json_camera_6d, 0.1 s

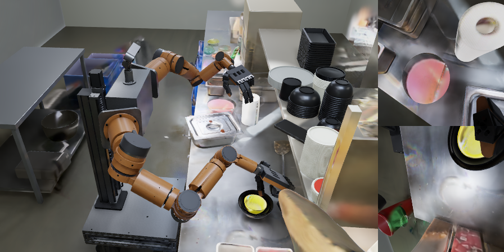R 368 337 1536, -33 83 44, -70 -53 48, 76, tips -96 -68 154, -120 -145 155, -97 -166 151, -37 -90 42, -19 -109 34. L 321 -203 2212, -6 80 60, 90 30 -31, 122, tips -94 57 162, -157 185 139, -133 207 136, -37 90 43, -19 109 34. Base. Camera 1324, 0 -83 -56
{"right": {"position": [0.368, 0.337, 1.536], "rotation": [-0.633, 0.153, -0.759, -0.700, -0.532, 0.476], "gripper": 0.076, "thumb": [-0.096, -0.068, 0.154], "index": [-0.120, -0.145, 0.155], "middle": [-0.097, -0.166, 0.151], "ring": [-0.037, -0.090, 0.042], "little": [-0.019, -0.109, 0.034]}, "left": {"position": [0.321, -0.203, 2.212], "rotation": [0.426, -0.525, 0.737, 0.903, 0.302, -0.306], "gripper": 0.122, "thumb": [-0.094, 0.057, 0.162], "index": [-0.157, 0.185, 0.139], "middle": [-0.133, 0.207, 0.136], "ring": [-0.037, 0.090, 0.043], "little": [-0.019, 0.109, 0.034]}, "base": [0.000, 0.000, 0.000]}

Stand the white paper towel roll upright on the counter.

{"right": {"position": [0.368, 0.336, 1.536], "rotation": [-0.632, 0.154, -0.760, -0.701, -0.533, 0.475], "gripper": 0.075, "thumb": [-0.096, -0.069, 0.153], "index": [-0.120, -0.146, 0.155], "middle": [-0.098, -0.167, 0.151], "ring": [-0.038, -0.091, 0.042], "little": [-0.019, -0.109, 0.034]}, "left": {"position": [0.353, -0.221, 2.239], "rotation": [0.291, -0.563, 0.774, 0.953, 0.243, -0.182], "gripper": 0.136, "thumb": [-0.094, 0.053, 0.164], "index": [-0.167, 0.194, 0.131], "middle": [-0.143, 0.217, 0.128], "ring": [-0.037, 0.090, 0.043], "little": [-0.019, 0.110, 0.034]}, "base": [0.000, 0.000, -0.001]}
